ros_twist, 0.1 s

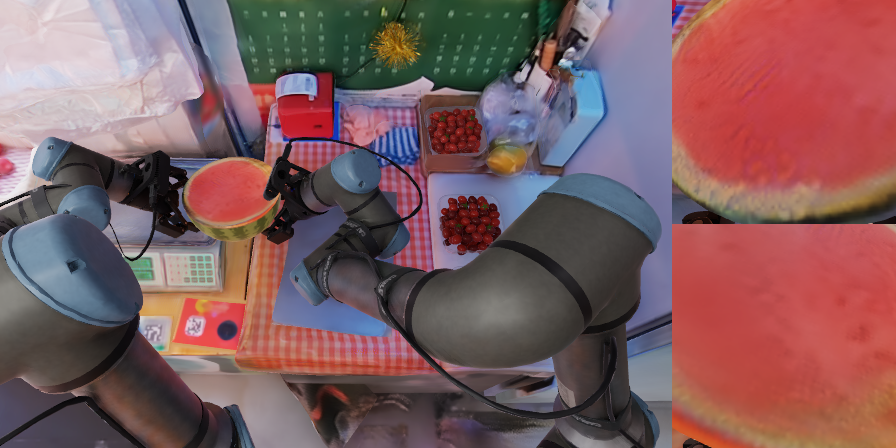R 541 133 50, 15 59 -79, 97 -26 0, 88. L 552 286 54, 6 -64 -77, -100 -9 0, 88. Camera 73 -2 977, 43 0 -90, -1 -100 0

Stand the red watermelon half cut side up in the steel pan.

right_twist: {linear: {x: 0.013, y: 0.062, z: -0.014}, angular: {x: -0.03, y: -0.02, z: 0.09}}
right_gripper: {position: 0.087}
left_twist: {linear: {x: 0.000, y: 0.064, z: -0.015}, angular: {x: 0.00, y: 0.03, z: 0.10}}
left_gripper: {position: 0.088}
